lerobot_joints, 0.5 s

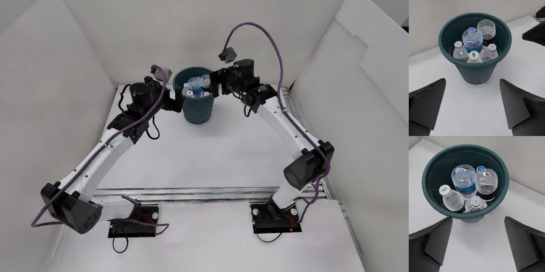R joints 25 100 102 -23 -4 -2, 464 -68 333, 81 47 -35, 51 -86 2, 77. L joints -26 76 75 -11 0 0, 394 118 345, 88 -43 -21, -44 -90 0, 84. Camera -109 10 854, 52 -2 -86, -2 -100 1
{"right_j1.pos": 25.3, "right_j2.pos": 99.5, "right_j3.pos": 102.0, "right_j4.pos": -23.2, "right_j5.pos": -4.0, "right_j6.pos": -2.3, "right_grip.pos": 82, "left_j1.pos": -26.5, "left_j2.pos": 76.4, "left_j3.pos": 75.1, "left_j4.pos": -10.5, "left_j5.pos": 0.1, "left_j6.pos": 0.4, "left_grip.pos": 89}

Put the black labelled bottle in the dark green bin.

{"right_j1.pos": 29.2, "right_j2.pos": 83.0, "right_j3.pos": 80.3, "right_j4.pos": -9.8, "right_j5.pos": -0.7, "right_j6.pos": -0.1, "right_grip.pos": 81, "left_j1.pos": -26.5, "left_j2.pos": 76.4, "left_j3.pos": 75.1, "left_j4.pos": -10.5, "left_j5.pos": 0.1, "left_j6.pos": 0.4, "left_grip.pos": 90}
